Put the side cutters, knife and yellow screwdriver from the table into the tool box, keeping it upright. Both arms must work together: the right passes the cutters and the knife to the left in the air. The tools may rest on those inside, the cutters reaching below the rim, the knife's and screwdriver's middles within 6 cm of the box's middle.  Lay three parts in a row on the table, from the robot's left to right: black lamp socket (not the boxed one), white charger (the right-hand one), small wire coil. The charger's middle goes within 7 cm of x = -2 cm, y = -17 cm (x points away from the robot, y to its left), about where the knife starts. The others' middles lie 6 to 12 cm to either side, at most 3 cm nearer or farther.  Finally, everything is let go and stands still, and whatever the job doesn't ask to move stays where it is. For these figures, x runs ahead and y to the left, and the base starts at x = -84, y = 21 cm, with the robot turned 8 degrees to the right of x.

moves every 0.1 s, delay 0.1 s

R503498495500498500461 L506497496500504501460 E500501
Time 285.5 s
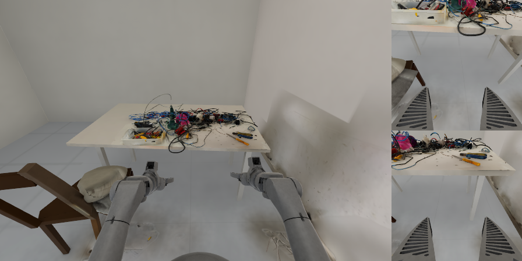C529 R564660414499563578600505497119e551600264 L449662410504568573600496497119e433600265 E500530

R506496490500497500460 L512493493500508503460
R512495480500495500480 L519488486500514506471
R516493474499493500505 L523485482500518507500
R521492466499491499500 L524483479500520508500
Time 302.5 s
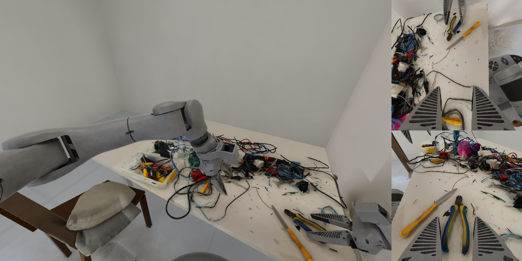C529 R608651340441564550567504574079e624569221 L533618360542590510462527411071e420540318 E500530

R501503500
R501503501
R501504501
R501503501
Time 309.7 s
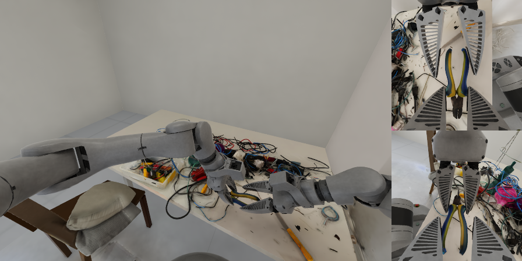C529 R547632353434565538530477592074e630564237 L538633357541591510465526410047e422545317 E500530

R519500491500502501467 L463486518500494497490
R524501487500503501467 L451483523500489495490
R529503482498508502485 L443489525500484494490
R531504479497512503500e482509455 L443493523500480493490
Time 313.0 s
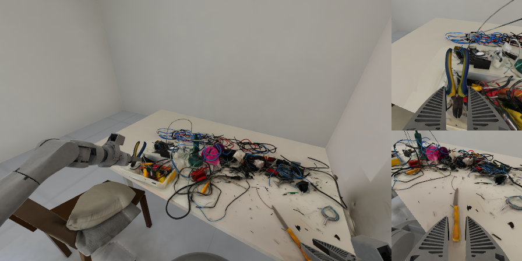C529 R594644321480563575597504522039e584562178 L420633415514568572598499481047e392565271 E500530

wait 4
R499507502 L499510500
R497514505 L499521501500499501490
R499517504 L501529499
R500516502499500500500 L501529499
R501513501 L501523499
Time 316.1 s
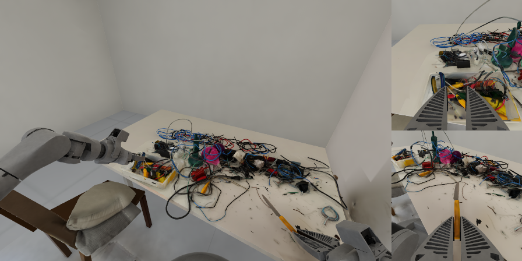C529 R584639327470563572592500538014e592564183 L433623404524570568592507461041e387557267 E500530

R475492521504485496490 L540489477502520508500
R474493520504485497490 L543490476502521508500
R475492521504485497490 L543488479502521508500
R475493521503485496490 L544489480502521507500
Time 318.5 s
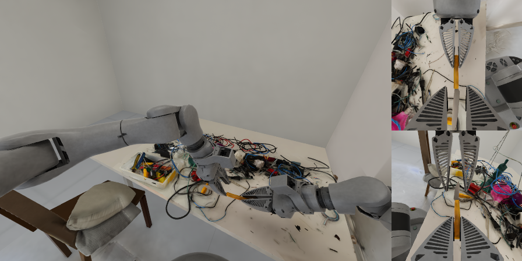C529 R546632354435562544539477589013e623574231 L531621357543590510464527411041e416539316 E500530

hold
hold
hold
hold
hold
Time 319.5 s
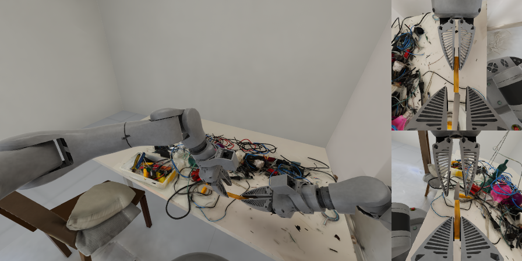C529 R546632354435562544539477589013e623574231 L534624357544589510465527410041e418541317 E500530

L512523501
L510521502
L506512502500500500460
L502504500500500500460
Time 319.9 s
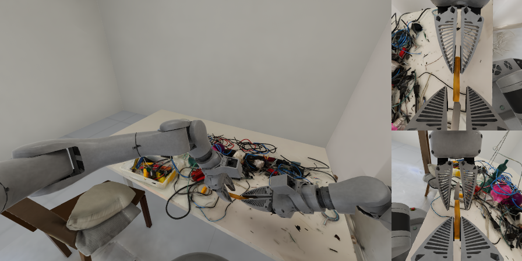C529 R546632354435562544539477589013e623574231 L538632358544589510467527410031e422545317 E500530

L500501502500499500480
L499501501500499500488
L499501501500500500488
L499501501500500501488
hold
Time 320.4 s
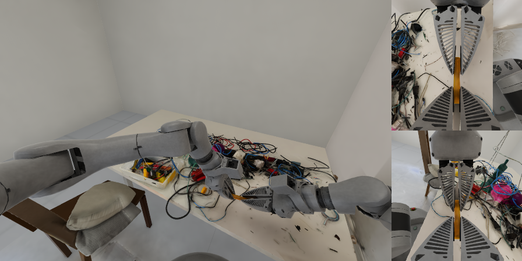C529 R546632354435562544539477589013e623574231 L539632358544589510466527410013e423546318 E500530

hold
hold
hold
R500499500501500500520
R500499500501499500520
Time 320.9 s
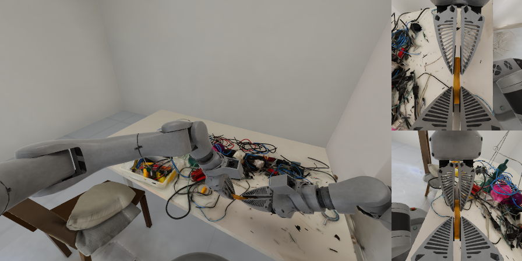C529 R546632354435562544539477589015e623574231 L539633358544589510466526410012e423546318 E500530

R500500500500499500517
hold
hold
R500502498
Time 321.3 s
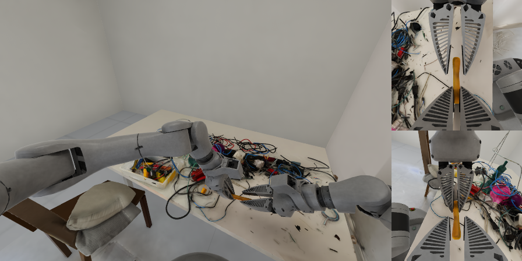C529 R546631355435562544538476589032e623573230 L538633358543590510466526410012e422545317 E500530

R500502498
R511501495 L491496504
R521501491500501500500 L481492509
R539501490500506501540 L466486516501498499490
R551503487498511503540 L454483519501496499490
R555506490497517504535 L445484523501494500490
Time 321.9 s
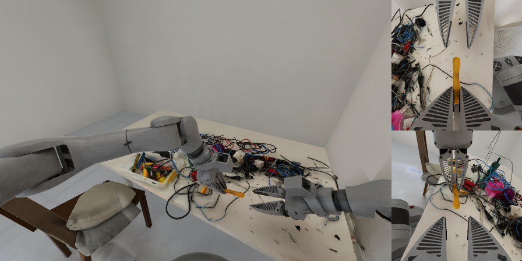C529 R558631352437561548543476587059e622573224 L528629363543589512469527409012e416543315 E500530

R554506495497520505518 L443485526501492500490
R553505499496522505508 L442487527501491500490
R552505500496523505500 L442488527501491500490
R551504501497522505500e479510481 L442492527501491500490
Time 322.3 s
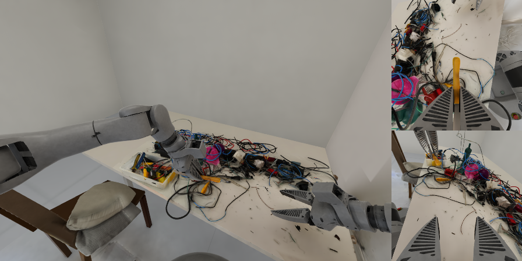C529 R583633352451561563570484570085e615574212 L502622376541589520481530406012e402537305 E500530

R551503501498522505500e479511486 L441495529501491500490
R551500504498523505500 L442499530501491500490
R551500503498522505500 L443501532501491500490
R551500503498522505500 L445505533501492500490
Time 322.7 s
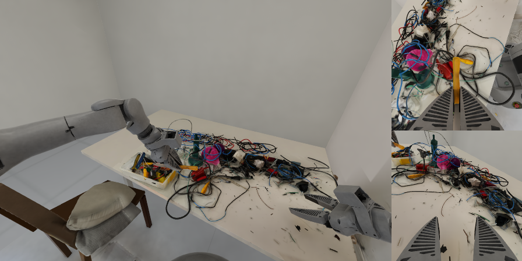C529 R602635352466561572587491549085e609577207 L481621387538589526492531405012e395533299 E500530

R552501504498522505500 L446507534501493499490
R552500504498522505500 L446508535501493499490
R552500504498522505500 L447509535501493499490
R549506503498521504500 L454514531502495500490
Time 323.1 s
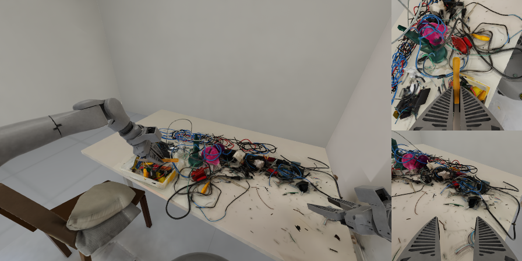C529 R626636353487562577599499517085e604583209 L456624403535588532504533406012e394533297 E500530

R547511503498520504500 L460518528502496500490
R531516503499513503500 L477523516
R516519503500507501500 L491525507500499500490
R507512502 L500516501
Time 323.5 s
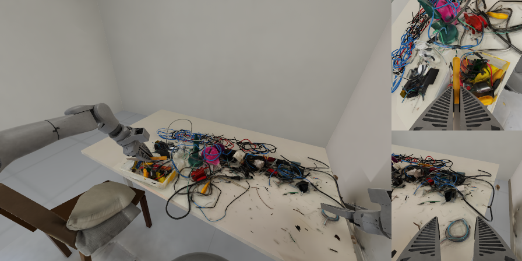C529 R638642353499564577600503498085e600588214 L444631411533588535508535407012e395534298 E500530

R504501502 L502506499
R502497502 L502501499
R502497502
R502497502
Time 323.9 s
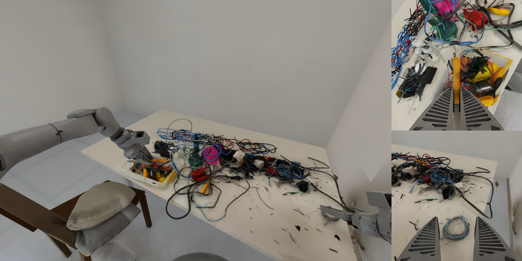C529 R639644353500564577600503497085e599589214 L444634411533588535508534406012e396536299 E500530

R502497502
R502498501
R501498501
hold
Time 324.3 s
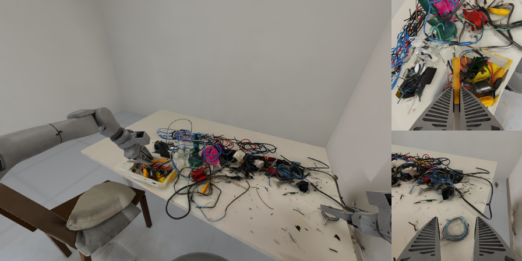C529 R639644354501564577600503496085e599589214 L444634411533588535508534406012e396536299 E500530

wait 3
R499507502500500501500 L500508500
R497515503 L501517500499500499490
R497520502 L501519499
R499518501 L501515499
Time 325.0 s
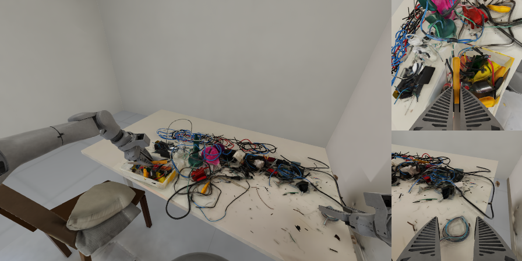C529 R639647355500564577600504496085e599589215 L444637411533588535508534406012e397537300 E500530

R499515500 L501508499500500500516
R499512500 L500504499500500500516
R499507500500499501464 L500502499500501500514
R499503500500499501464
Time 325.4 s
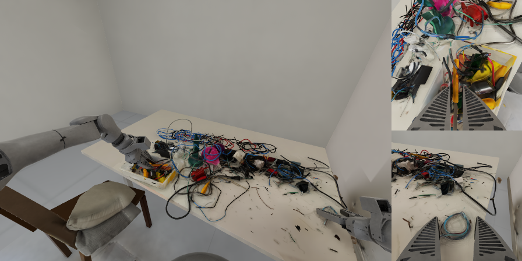C529 R639652355500564577600504496075e597590215 L445640411534587535508534406025e398539300 E500530

R498502500500500500484
R498502500500500500495
R498501500500500500495
R498501499499500501495
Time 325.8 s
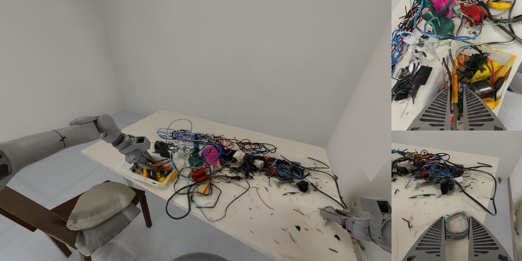C529 R639652355500563577600504496054e597590215 L445640411534587535507534406026e398539300 E500530

R498501499499500501505
R499501499
R499501499
R499501499
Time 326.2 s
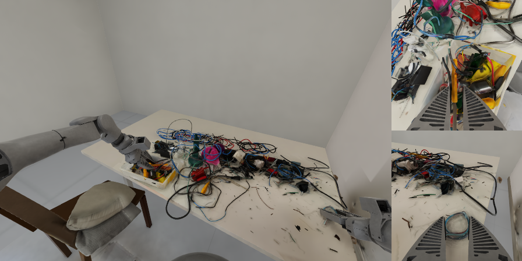C529 R639652355500564577600504497054e598590215 L444640411534588534507534406026e398539300 E500530

R499501499
R499501499
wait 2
R499491499 L500493501
R499480499 L500487501
R491464496501495499500 L501476501500498499500
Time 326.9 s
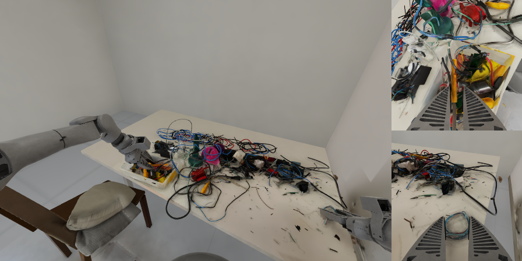C529 R638650355500564577600505496054e598589215 L444640410534588534507534406026e397538300 E500530

R482456490501491499500 L503468501501497498500
R466472480500485499500 L509468498501493495500
R454490473499481499500 L514471495501489492500
R452501471500479498500 L515482493500488491500
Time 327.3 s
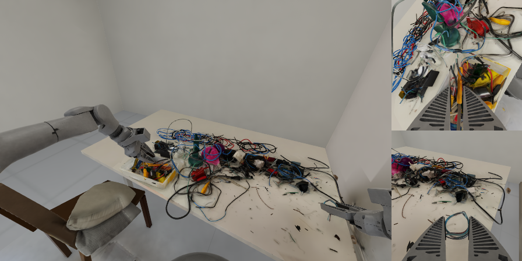C529 R625637348484563576599506516054e602583208 L448626410537585538518534408026e394535296 E500530

R452506471500479498500 L515490492500488491500
R466523479500485499500 L516496491500487491500
R482536488500491499500 L515499490500488492500
R495530496500497499500 L515502489499488492500
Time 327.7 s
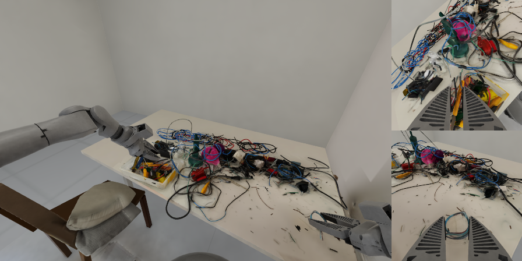C529 R610645339469564570593505537054e603577201 L455622408540579546538532413026e390536290 E500530

R500519500 L516502490499488491500
R502512503 L516503490500488491500
R502510502 L516504489500488492500
R502505502501500499522 L516505488499488492500
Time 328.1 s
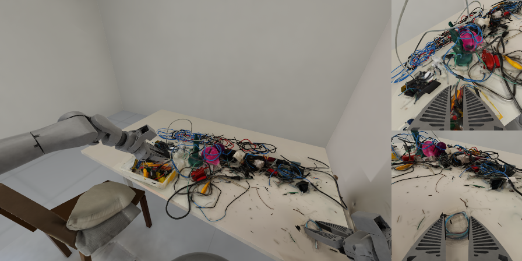C529 R610652339468564570593505537054e602578201 L462621406541573555557527422026e388539285 E500530

R502501502501500499522 L517504488499488491500e498518488
R502500502501500499514 L518505488499488491500e499522488
R501500502 L522512484498489491500
R501489501 L524510484499489491500
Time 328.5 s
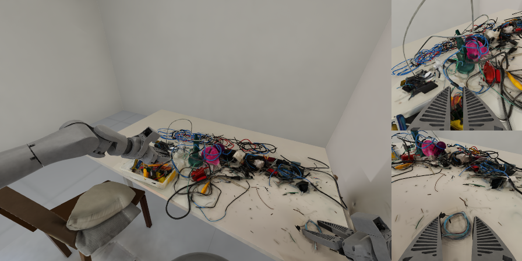C529 R610652339469564570593505537075e602579201 L468621404540567563573519434026e388546281 E500530

R501479501 L524506486499489491500
R502466506500504500495 L528506485499489491500
R502459511500507500495 L531505486500489491500
R505472521500513500494e491516512 L537507484500489490500
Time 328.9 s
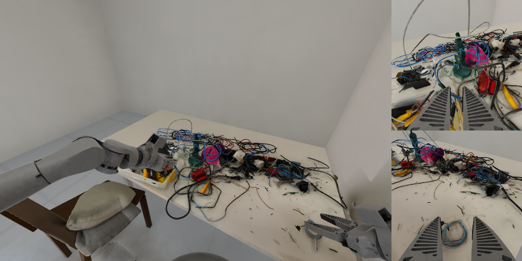C529 R611642341472563572594504534071e602579202 L475623400536563569583511446026e390554278 E500530

R508487530500519500500e483530524 L541507483500489490500
R508493536500521501500 L545509481500492492500
R508494537501520500500 L548511480500495493500
R509494538501520500500 L546511483500497496500e528537500
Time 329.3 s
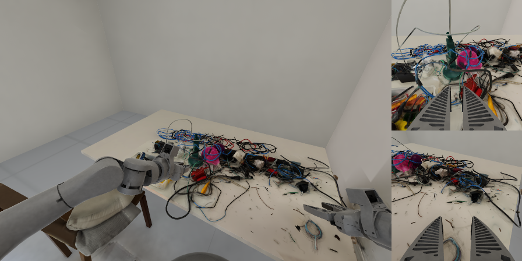C529 R616638352492565576600503508067e596588211 L490627394533559574591502458026e397568278 E500530

R508494539501520501500 L544511484e529533501
R508493540502520501500 L541516484498501499500
R508492540502521501500 L534519486
R509494539502521501500 L523518492497500501500
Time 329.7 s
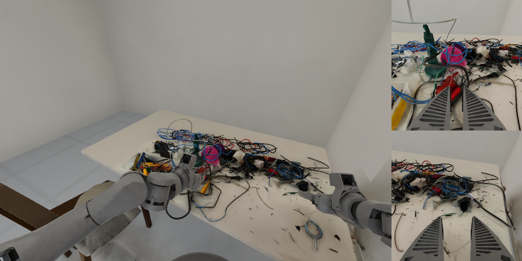C529 R621637368518564574597502475067e579601235 L508634388533559574591499459026e408580279 E500530

R508496539501521501500e456507562 L516517495496499502500
R508503537501519501500e463500554 L510517497496500502500
R507508536501517501500 L508519497495501502500
R507513527502512501500 L504518498495500502500e514508502
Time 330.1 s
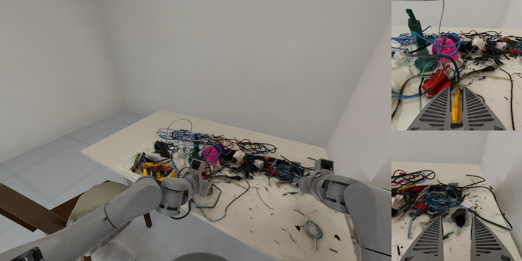C529 R625639380536564568588502452067e565604254 L512640386532563571592499460026e414584281 E500530

R503516519502506502500 L502515499495500502500e513509500
R504511507 L502510498497500501500
R501502502e504500500 L501504498
Re504501498
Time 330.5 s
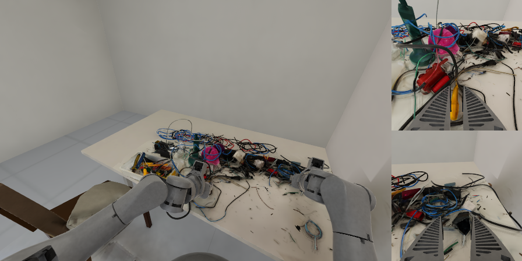C529 R626644386540564565583504445067e560603260 L513645386530567568592499460026e417586282 E500530

hold
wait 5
L499501501
L498503502
L498503502
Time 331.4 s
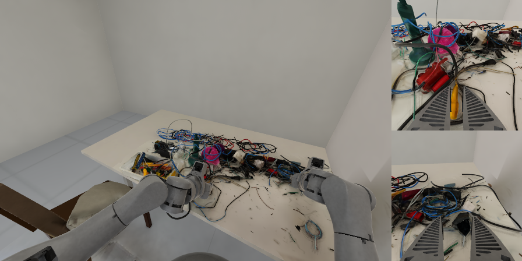C529 R626643386541564565583504445067e560603260 L513646386530567568592499460026e417586282 E500530

L498503502
L498504502
L498504502
L499504501
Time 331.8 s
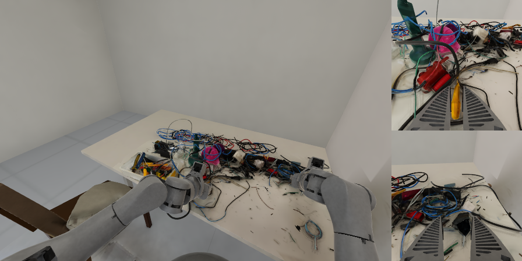C529 R626643386541564565583504445067e560603260 L512647386530567568592499460026e417586282 E500530

L500504500
L500503500
L500504501
L500505501e503504496
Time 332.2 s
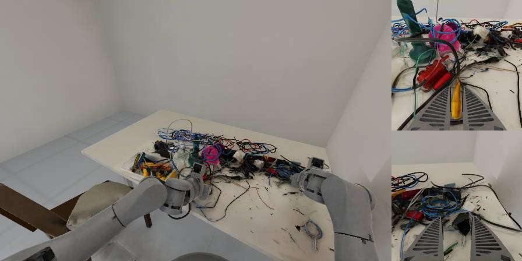C529 R626643386541564565583504445067e560603260 L512648386530567568592500460026e417586282 E500530

L500503500e503504496
L501504498
L501505499
L501504500
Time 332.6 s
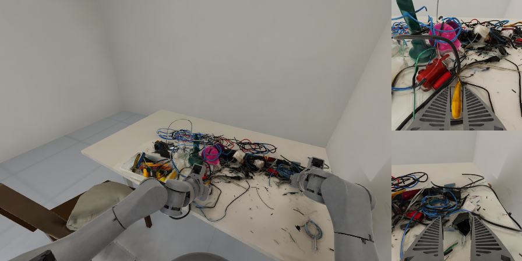C529 R626643386541564565583504445067e560603260 L512650387530567568592500460026e418587281 E500530

L501503500
L500500500
hold
hold
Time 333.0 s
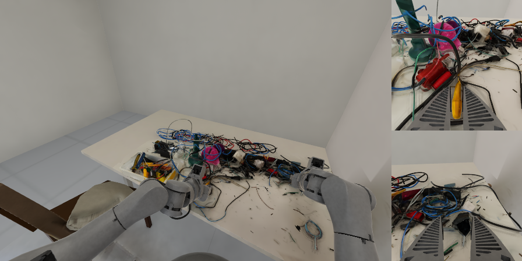C529 R626643386541564565583504445067e561603260 L512650387530567568592500460026e418587281 E500530

hold
R504508502
R507516503500499499500
R507518504
R507516504
R505512504 L500500500500500500475
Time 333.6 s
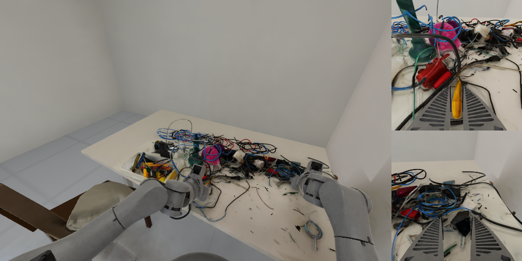C529 R628650387540564566584504445067e563604258 L512650387530567568592499460026e418587281 E500530

R504509504 L500500500500500500475
R503504502500500500460 L501500500500500500485
R501500501500500500460 L501500500500500500485
R501499500500501500460 L501500500500500500485
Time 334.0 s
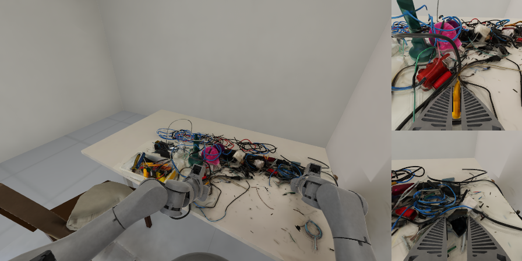C529 R629652388540564566584504445041e564604258 L512650387530567568592499460016e417587281 E500530

R501500500500501500466
R501500500500500500466e504500501
R502499500500500500466e504500500
hold
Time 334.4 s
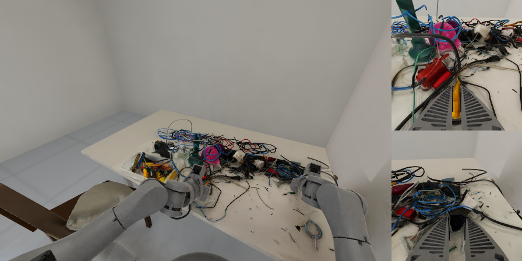C529 R629652388541564566583504445036e564604258 L512650387530567568592499460016e418587281 E500530

hold
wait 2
R495497492 L499498500498500501490
R490493484 L499495500496500502490
R488483484 L499492501495500503490
